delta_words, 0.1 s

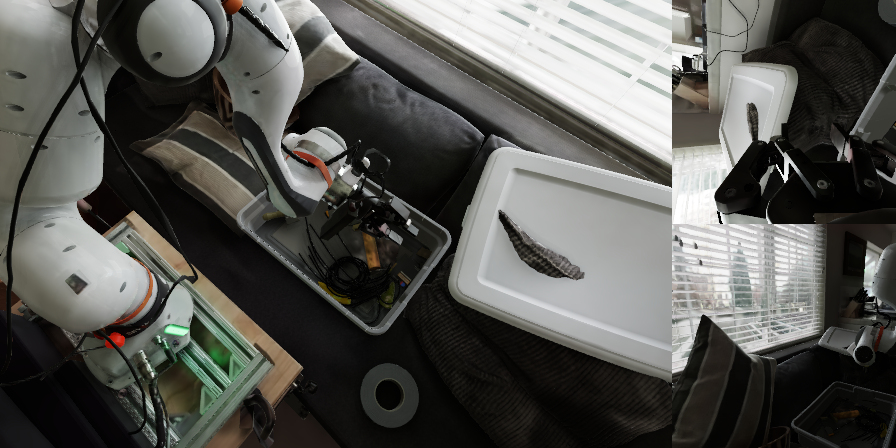R 164 761 357, 81 40 -43, -43 90 5, 56. Camera 1119, 0 89 45, 100 0 0

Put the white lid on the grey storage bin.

R right 33 down 15 away 35 tipaway 2 ccw 5 tipright 13 close 1
